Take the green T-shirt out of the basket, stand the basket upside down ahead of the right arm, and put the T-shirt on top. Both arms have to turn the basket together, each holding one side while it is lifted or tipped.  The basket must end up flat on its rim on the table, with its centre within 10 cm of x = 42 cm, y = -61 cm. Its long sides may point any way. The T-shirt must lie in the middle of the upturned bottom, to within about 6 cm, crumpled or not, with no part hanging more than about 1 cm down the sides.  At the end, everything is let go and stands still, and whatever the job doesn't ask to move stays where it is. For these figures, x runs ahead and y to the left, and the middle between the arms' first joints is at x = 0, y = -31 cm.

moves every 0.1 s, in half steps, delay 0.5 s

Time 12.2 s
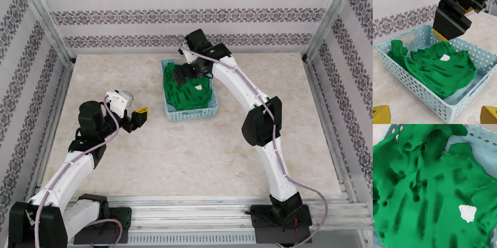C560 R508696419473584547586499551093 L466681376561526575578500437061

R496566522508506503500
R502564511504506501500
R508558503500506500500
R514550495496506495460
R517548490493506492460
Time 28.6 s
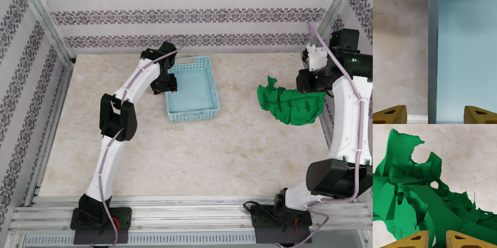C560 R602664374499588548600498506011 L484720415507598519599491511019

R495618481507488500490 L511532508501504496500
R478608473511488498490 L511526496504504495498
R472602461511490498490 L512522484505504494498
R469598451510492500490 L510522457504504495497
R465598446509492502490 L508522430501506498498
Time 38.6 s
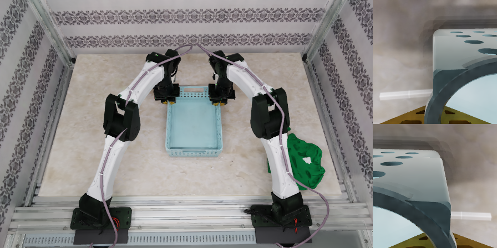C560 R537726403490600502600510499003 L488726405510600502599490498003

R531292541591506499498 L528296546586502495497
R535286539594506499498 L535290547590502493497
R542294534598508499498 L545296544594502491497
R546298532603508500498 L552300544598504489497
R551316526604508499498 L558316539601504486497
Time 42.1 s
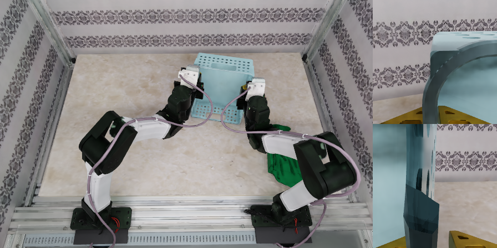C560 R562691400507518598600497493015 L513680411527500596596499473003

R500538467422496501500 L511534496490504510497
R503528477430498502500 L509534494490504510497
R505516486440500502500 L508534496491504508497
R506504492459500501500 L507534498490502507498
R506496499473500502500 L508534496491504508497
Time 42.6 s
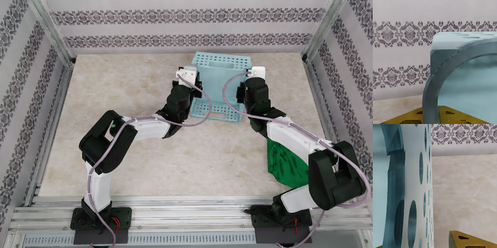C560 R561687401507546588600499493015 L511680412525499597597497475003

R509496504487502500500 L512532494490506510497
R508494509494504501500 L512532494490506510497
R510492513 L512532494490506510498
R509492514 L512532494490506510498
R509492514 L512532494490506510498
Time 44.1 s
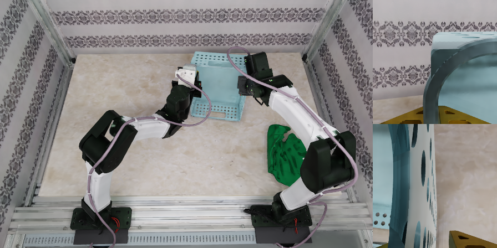C560 R560688399503575567600500496015 L511680412524499597597496476003

R507494508 L515534494492508511497
R507494508 L515532494490508513497
R505494506 L515532494490508513497
R506494505 L516532492490508513497
R506494505 L515532494490508513497
R506494505 L515532494490508513497
R506494505 L516532492490508513497
R506494505 L516532492490508513497
R506494505 L515532494490508513497
R506494505 L515532494490508513497
R506494505 L515532494490508513497
R506494505504502498484 L515532494490508513497
R506494505504502498484 L516532492490508513497
R513496502504504495494 L515532494490508513497
R514496501502506497500 L513534492490508513497
R514496501502506497500 L513532492490508513497
R514496501502506497500 L513532492490508513497
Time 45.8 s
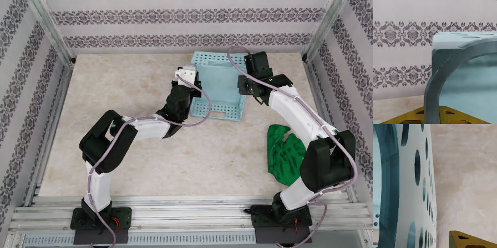C560 R559687400501574567600502496006 L511680412524499597597496476003

R514496501502504497497 L512534494490508513514
R514496501502504497497 L512534494490508513513
R513496500501504496497 L512530494492506511510
R489500492 L499470502507496498500
R480502487497492500497 L492416507519492485500
R478502489497492500497 L492402511525490481500
R481504488497492500497 L490418510515490486500
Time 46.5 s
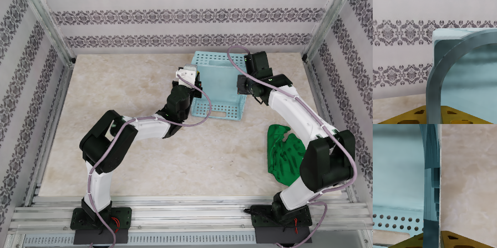C560 R561687401503573568600501494004 L512684411527504596596498473010

R483502490497492500497 L491432506504490491500
R486504489497492500497 L492446501491492496500
R488504489496494502497 L494460498477494500500
R490506490494494501497 L495464496469494501500
R493504490496494502497 L496470492460494503500
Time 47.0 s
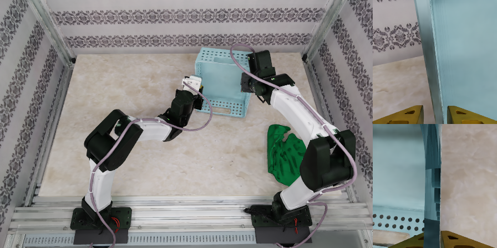C560 R564686402507572569599500490004 L514697409530518594595505468016

R493504490496494502497 L495478486456496505500
R493504490496494502497 L493488482451496505500
R493506490496496502497 L494494478447498507500
R494506491 L493496477445498506500
R493506492496494499497 L492494484446498505500
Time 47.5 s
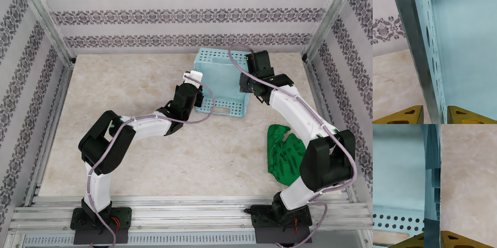C560 R563686402507572569600499491004 L513694409526534591595507470016

R493504492496494499497 L493502492446498505500
R496504495 L495512504455496503500
R501504498 L498520506460498503500
R504504501 L499522502472498501500
R504504501 L502514504480498497500
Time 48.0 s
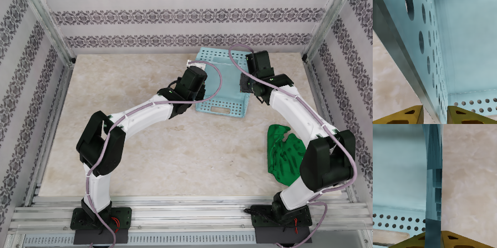C560 R563686401507572569600499490004 L513690407521557580595507470016

R504502501 L500514503486498495500
R502502501 L504514505491498496500
R502502501 L504516505492498494500
L507514508495498494500
L507510510496498492500
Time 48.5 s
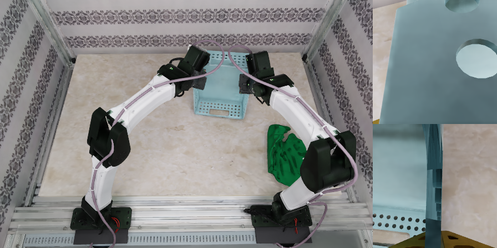C560 R562686400505573568600499494004 L513685409518571568595504470016

L509510512498498493500
L507508510498498493500
L507504508
L505498504
L503496502
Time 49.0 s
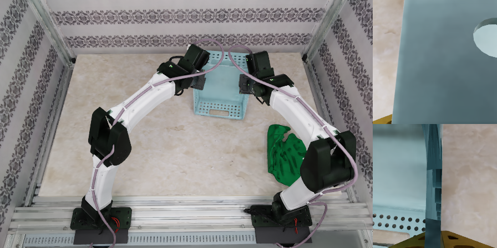C560 R562687400505573568600500493004 L512686408518574565595503470016

L502496501
L500496503
L500496503
L500496503
L500496503
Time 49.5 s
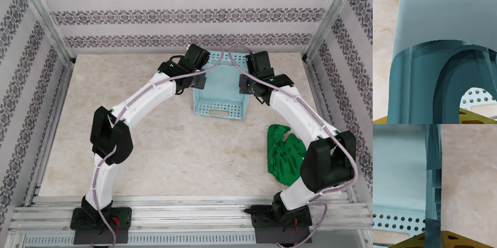C560 R562687400505573568600500493004 L513687409519574564596500471016

L500496503
L502496501
L502496501
L502496501
hold
L502498501502500501484
L500498500502500501484
hold
L498500499504504508500
L496500499504504508500
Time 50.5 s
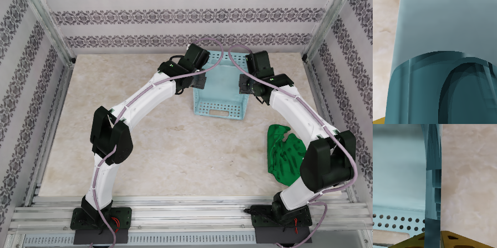C560 R562687400505574568600500493004 L513687409519574564596500471016

L496500499504502508500
R506484509512500497497 L503482510515502504498
R507468518525502497497 L507464520527502498497
R522442517542510494497 L528442526543510493498
R536422509558516494497 L543424525556516489498
R558410494568528489497 L572414524565528487498
R575404484577536488497 L595414524572536484497
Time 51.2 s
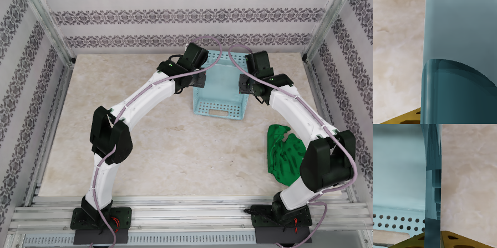C560 R562687400505573568600501492004 L513686410521573565596496474003

R583422477576540485497 L606436525570540480498
R585440474573542483497 L612460525566542480497
R582464474565540481497 L609488525557542481497
R578484474556538479497 L606514523549540479497
R565492474549532479497 L592528514540532477497
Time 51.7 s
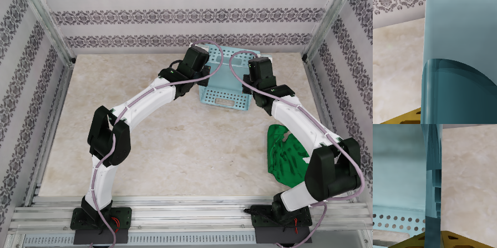C560 R569682401518554583598497480004 L522682416533553578592498462003

R554496478544526478497 L576532510536526479497
R539498485540518480497 L556534509533520480498
R532502484539514482497 L545534507529516482498
R525504484535510481497 L536534502528512483498
R519506485533508483497 L527532501526510485497
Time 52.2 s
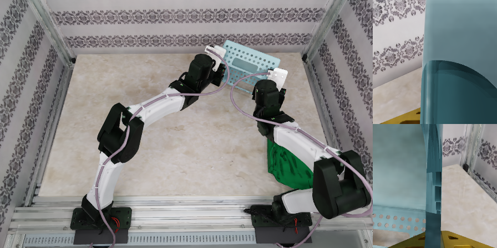C560 R583683396543522588590497457003 L540682421556523579581504441003

R514508485525504481497 L518530499521506489498
R511512486518502483497 L514530498517504490497
R508504486511500486497 L511522496512502494498
R505504486505498486497 L506518495508502496497
R505498486504498488521 L506512495506500499521
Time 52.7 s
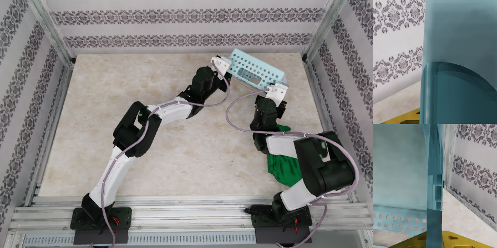C560 R589692395553504585585495447003 L548691424565505576575505434003

R504496488500498490521 L506512495504500501521
R504498488500498493516 L506514495501502498516
R503496490 L509512492496504495500
R503496490506494502500 L510512490494506491500
R503498490506494505500 L511514488493506490500
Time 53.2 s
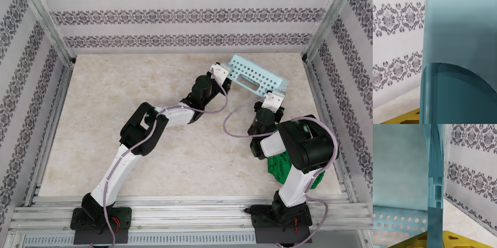C560 R590695395554496584584494445005 L549694424566497575575507434005

R502508484505500506500 L505514484494506491500
R499514479506504509500 L499514479496504492500
R488542466499506512500 L484538465493502500500
R475568456492506514500 L474562455489500504500
R469586449488506513500 L466570449486496509500
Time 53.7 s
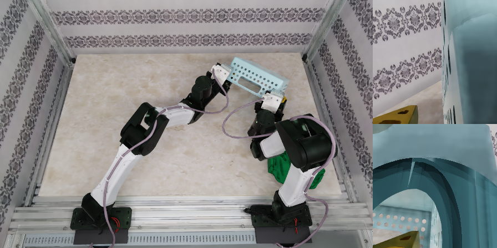C560 R590696394555495583582488445023 L549695425565496576576512436023

R470588447486508515500 L463552449488496506500
R474588448488510516500 L463536452489494504500
R477590447487512518500 L465526456492494504500
R482600451485512516500 L471520463493494502500
R485604454485512514500 L475518466496494499500
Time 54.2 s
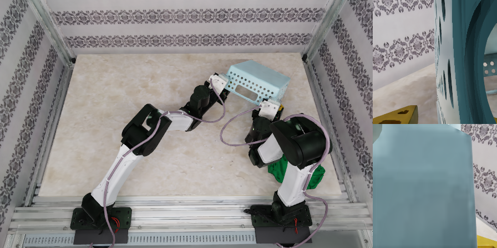C560 R586705387555502583583486445023 L545711419565505576575511435023

R493602457486512509500 L481520473497494498500
R495596461485512506500 L483532477496494499500
R497570460488514503500 L479530474493496500500
R497546458490514500500 L476528469493496500500
R489542449483508492500 L467530457490498503500
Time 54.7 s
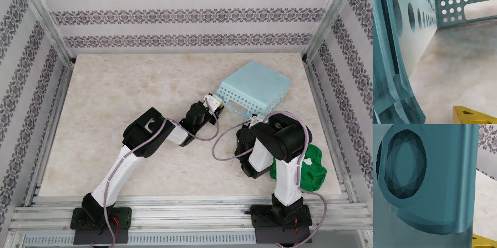C560 R579720380556512582583488446023 L539729410561520576576512436023

R484540438475504486500 L463532449488498506500
R484538435470500483500 L461536445484498511500
R491536436469500481500 L464538445485500514500
R500536437470502480500 L466540449484500515500
R504534438470502480500 L466544452482500517500
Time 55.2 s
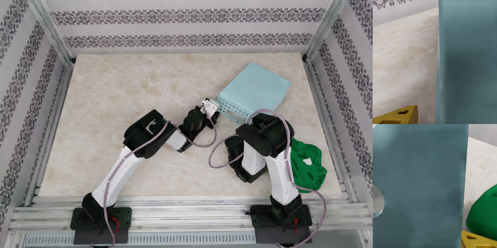C560 R576731373560516578579497439024 L536729406559514579579511439023

R507532438468502483500 L468542456481500518500
R510530437466500485500 L468542456480498520500
R506534436457500490500 L462558451471498528500
R500536434451500495500 L455572446462498537500
R499524442448502503500 L462552451459498537500
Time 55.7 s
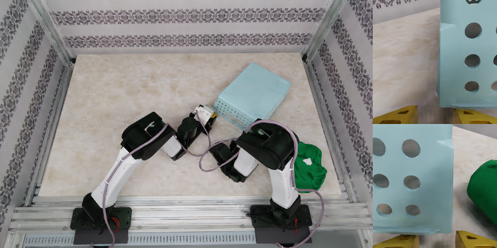C560 R569731367561516577579497438024 L530730398558514580580509440023

R500510447448502509500 L465530456459498534500
R508502456457504507500 L474518465465498529500
R510492467469504501500 L479504474475498519500
R508484476474502498500 L482494474478502513500
R507478480475498496500 L482488471478506509500
